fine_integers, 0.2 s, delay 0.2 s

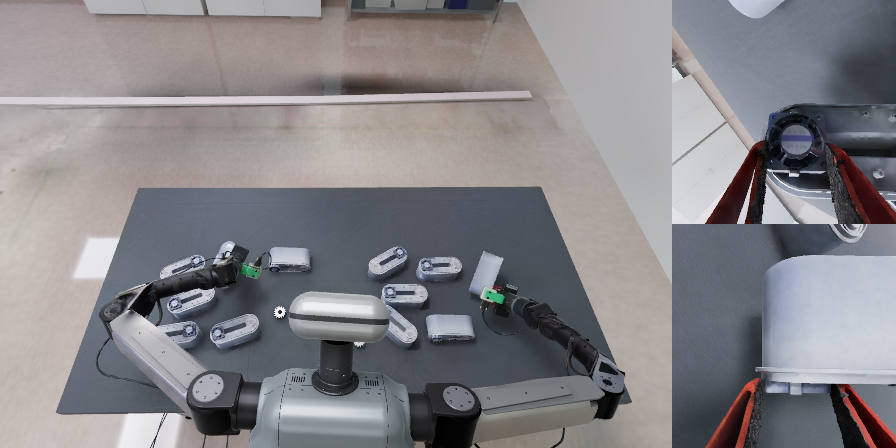R 448 -537 86, 62 19 -76, 78 -27 57, 38. L 508 351 140, 66 9 -75, -71 41 -58, 39. Camera -129 7 1303, 57 1 -82, 5 -100 2
44763,-53680,8573,21133,17164,9401,3818,50779,35103,13985,-13626,20443,-4148,3854

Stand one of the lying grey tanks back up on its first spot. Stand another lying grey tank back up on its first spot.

44753,-52805,9517,17365,19460,8770,0,50689,36404,15368,-16668,18204,-5831,0
